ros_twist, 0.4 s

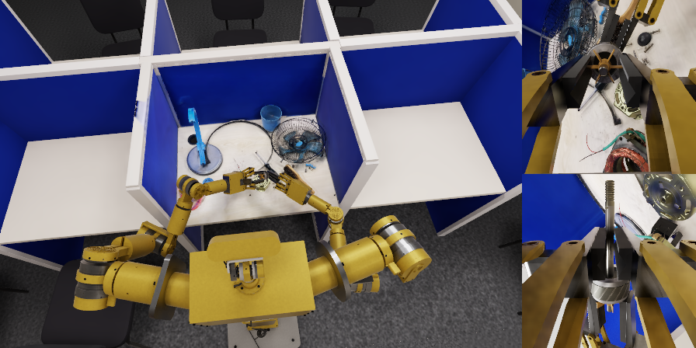R 505 -117 119, 70 67 -23, -59 37 -71, 7. L 476 -69 167, 42 -66 -62, -80 6 -60, 29. Camera -176 -34 1444, 46 -3 -89, -10 -100 -2

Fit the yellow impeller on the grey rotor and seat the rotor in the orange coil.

right_twist: {linear: {x: 0.000, y: 0.000, z: 0.000}, angular: {x: 0.00, y: 0.00, z: 0.00}}
right_gripper: {position: 0.000}
left_twist: {linear: {x: 0.000, y: 0.000, z: 0.003}, angular: {x: 0.00, y: -0.01, z: -0.02}}
left_gripper: {position: 0.052}
